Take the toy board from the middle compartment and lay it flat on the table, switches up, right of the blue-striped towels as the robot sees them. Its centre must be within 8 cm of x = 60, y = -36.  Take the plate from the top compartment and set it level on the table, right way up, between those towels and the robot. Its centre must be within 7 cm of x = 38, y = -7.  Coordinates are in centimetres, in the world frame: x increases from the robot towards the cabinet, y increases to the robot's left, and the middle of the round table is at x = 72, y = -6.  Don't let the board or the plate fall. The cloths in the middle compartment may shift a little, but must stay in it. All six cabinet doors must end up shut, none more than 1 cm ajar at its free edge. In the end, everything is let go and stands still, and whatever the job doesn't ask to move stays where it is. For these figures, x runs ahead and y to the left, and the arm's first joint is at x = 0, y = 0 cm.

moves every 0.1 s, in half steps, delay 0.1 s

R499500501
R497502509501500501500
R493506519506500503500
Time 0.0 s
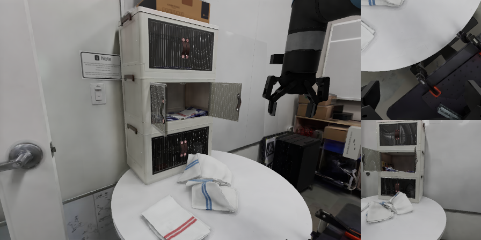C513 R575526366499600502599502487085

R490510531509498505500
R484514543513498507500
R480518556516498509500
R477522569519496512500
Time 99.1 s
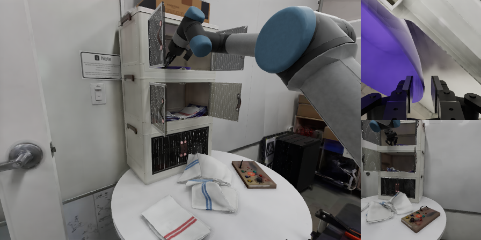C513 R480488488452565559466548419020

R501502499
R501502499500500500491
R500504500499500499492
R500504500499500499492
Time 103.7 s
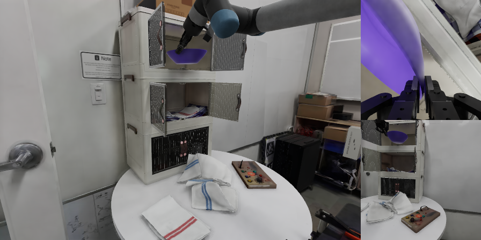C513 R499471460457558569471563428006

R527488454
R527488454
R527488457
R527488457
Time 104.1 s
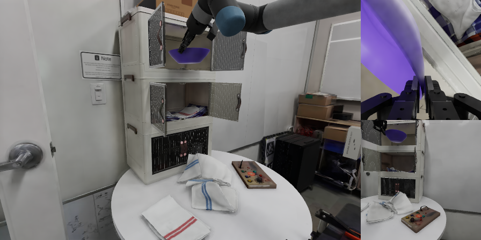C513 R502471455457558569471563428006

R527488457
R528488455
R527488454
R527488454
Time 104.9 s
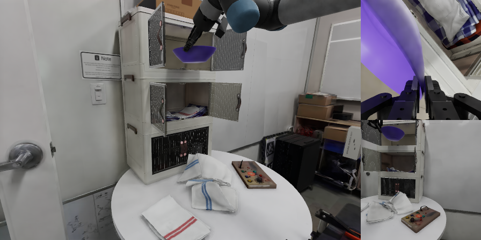C513 R507471444457558569471563428006

R523488461
R522488465
R520488467
R519490471
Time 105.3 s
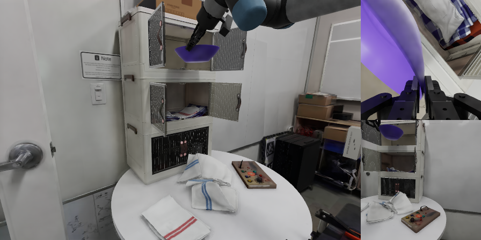C513 R510471440457558569471563428006

R518490473
R515490476
R515490478
R514490480
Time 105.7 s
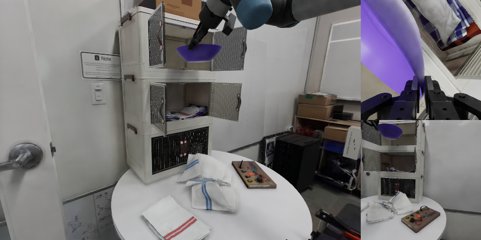C513 R511471437457558569471563428006

R512490481
R511490483
R511490486
R511490486
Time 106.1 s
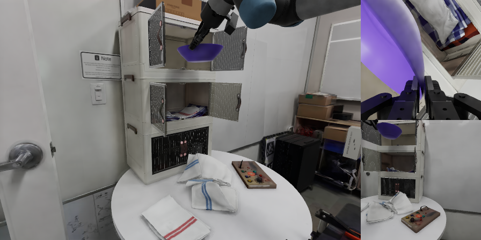C513 R512471435457558569471563428006

R510490487
R508490488
R508490488
R507490490
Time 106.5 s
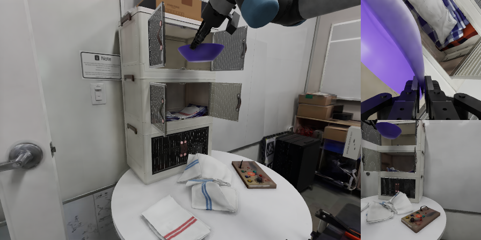C513 R513471433457558569471563428006

R508490491
R508490491
R508490491
R508490491
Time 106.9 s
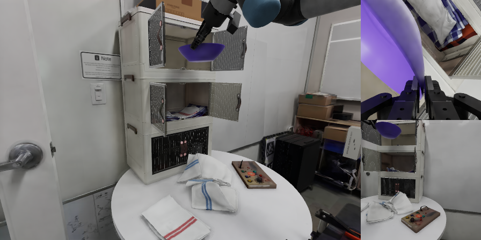C513 R514471432457558569471563428006

R507490490
R507490490
R507490490
R507490490
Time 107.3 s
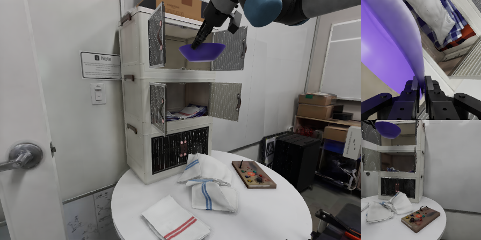C513 R514470432457558569471563428006

R507490493
R505490494
R504490496
R503490497
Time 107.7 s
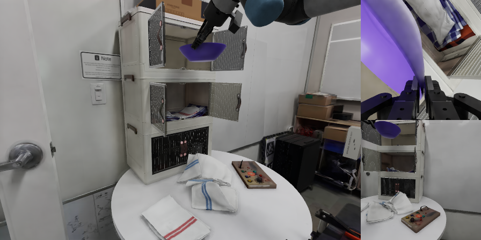C513 R515470431457558569471563428006

R504490498
R504492498
R503494500
R501496499
hold
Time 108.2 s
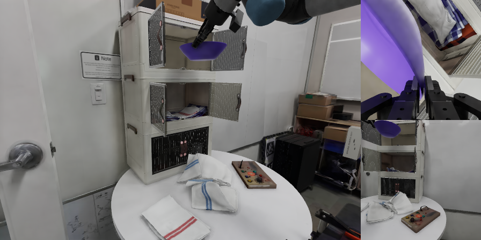C513 R515469431457557569471564429006

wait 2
R500508503
R499526507494506500495
R499554516489512500495
R501592525482522502495
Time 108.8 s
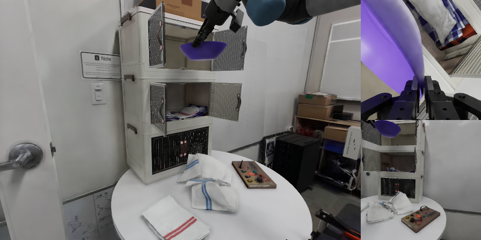C513 R515470431457557570470564429006

R502632532473530502495
R504670537466540504495
R510706536461550504495
R515736534458560504495
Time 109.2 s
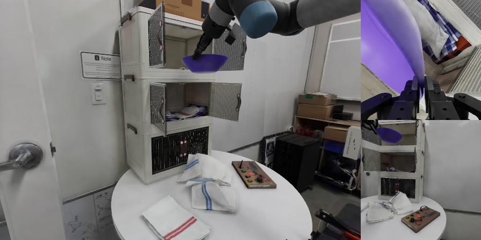C513 R516483434464564568461556427006

R522762526458568501495
R517708516467554500495
R526722508469558498495
R534736496470564494495
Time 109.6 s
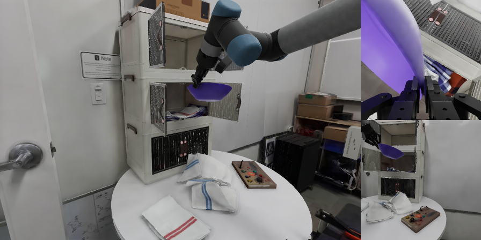C513 R518511438480574564442543431006

R545764485470574491495
R538714483477560492495
R549724472480566489495
R558730459485568486495
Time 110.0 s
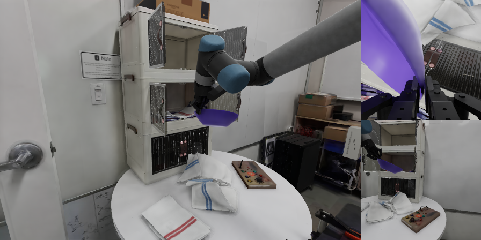C513 R522539437498582557426537444006

R573748443490576482495
R561698450492560485495
R570698440497562480495
R577696430502562477495
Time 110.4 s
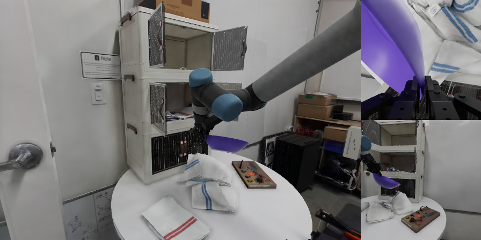C513 R530565432518584550415540465006

R588700418508566474495
R598700408513566471495
R603688402519564468495
R602670401525558468495
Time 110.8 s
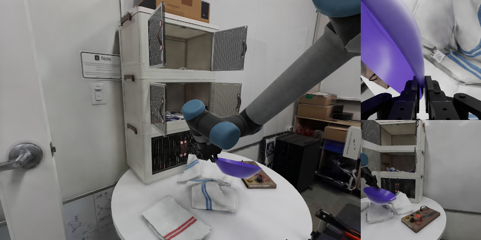C513 R540589423539581544413548489006

R599648404527550468495
R592626408529542469495
R585606415529534472495
R574586424528528477495
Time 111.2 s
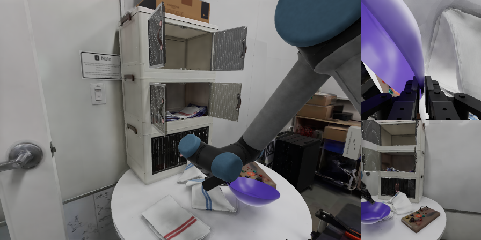C513 R552607412559570541420559513006

R563568436525522479495
R549552450521516484495
R534536464514510488495
R522524477510506493495
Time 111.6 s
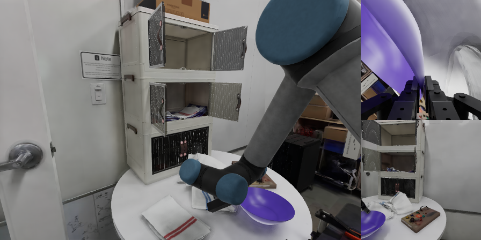C513 R560616404568560541428563528006

R512516484504502496495
R505510491
R503506494
R501504496
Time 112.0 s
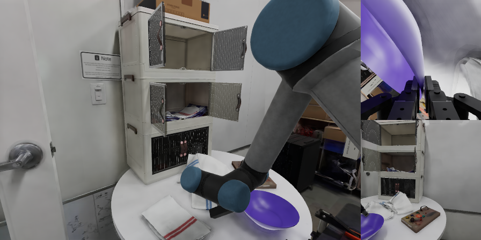C513 R562618402570558542430564531006

R500504497
hold
hold
hold
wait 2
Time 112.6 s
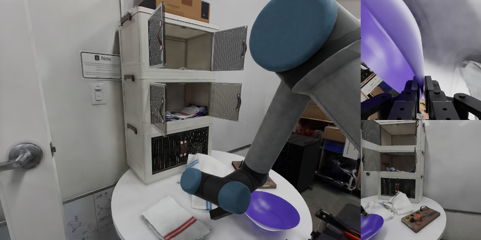C513 R562618401571557542430564531006

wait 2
R500500503
R500502503
R500504503
R501506501
R500508500
R500508500
R501508501
R501508501
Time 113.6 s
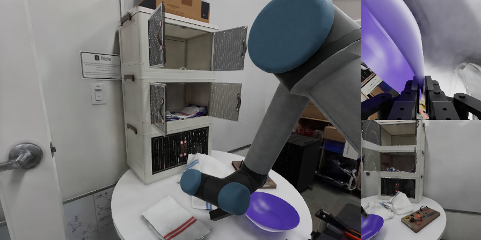C513 R562619401571557542430564530006

R501510501
R501510501
R501510501
R501508501
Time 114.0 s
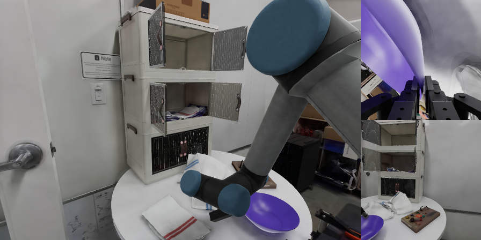C513 R562620401571557542430564530006

R501508501
R501508501
R500508503
R500508503
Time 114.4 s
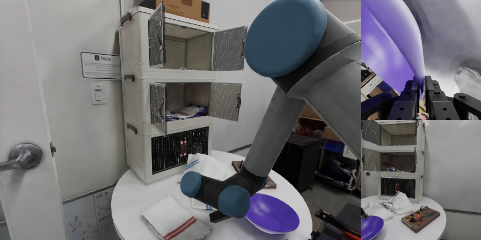C513 R562621401571557542430564530006

R500508503
R501508501
R500508500
R500508500
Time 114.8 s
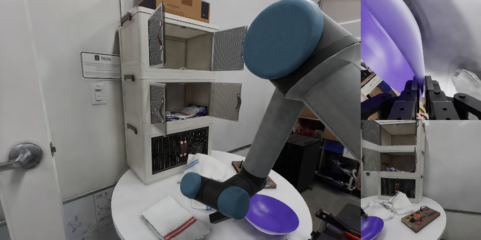C513 R562622401571557542430564530006

R501508501
R501508501
R501508501
R501510501
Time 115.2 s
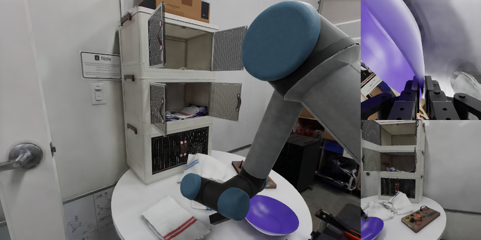C513 R562623401571557542430564530006

R500510500
R500510500
R500500500
R500500500
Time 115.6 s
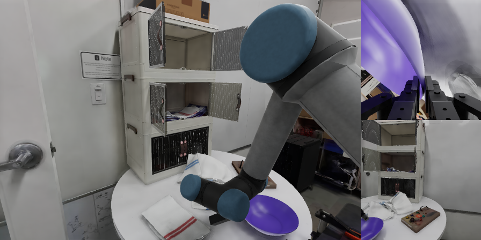C513 R562624402571557542430564531006

R500498500
R499496499
R499494499
R499494499
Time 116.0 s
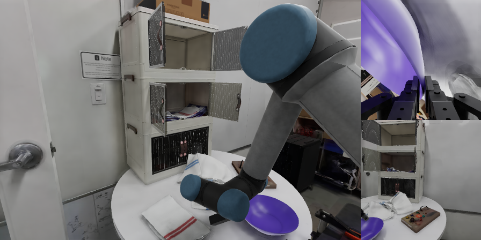C513 R562624402571557542430565530006

R499494501
R499496501
R499496501501500501517
R499496501501500501517
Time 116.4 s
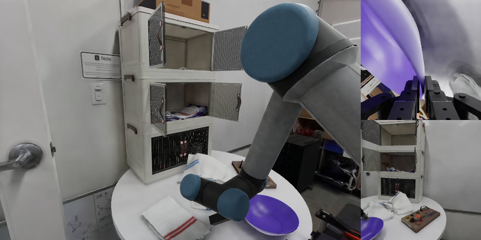C513 R562624401571557542430565530006

R499496501501500501517
R500496500500500500517
R500498500500500500510
hold
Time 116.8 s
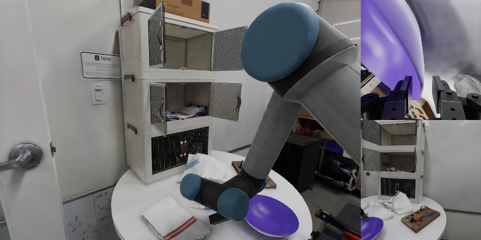C513 R562623402571557542430564531022

hold
hold
hold
hold
